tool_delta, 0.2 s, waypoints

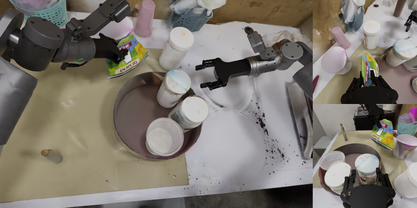R 252 504 318, -93 34 -17, -18 0 98, 54. L 6 484 365, 57 62 53, 68 1 -74, 17. Camera 695, 20 90 38, 98 -21 0

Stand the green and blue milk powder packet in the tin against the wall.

R500500500500500500499 L510556483504501496485
